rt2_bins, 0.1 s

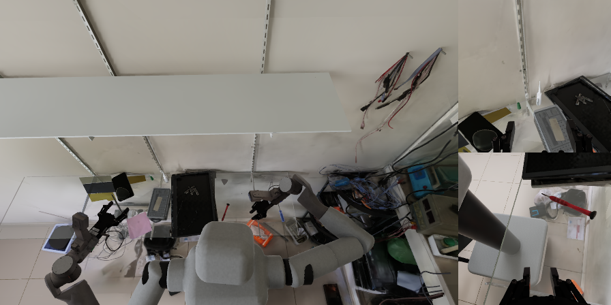R 281 -132 49, -24 59 -77, 97 20 -15, 27. L 256 441 253, 89 -38 -24, -39 -92 1, 70. Camera -98 -10 1182, 55 -1 -83, -2 -100 0

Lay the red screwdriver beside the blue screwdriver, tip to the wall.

0 131 146 131 134 119 147 154 128 128 128 128 128 128 0
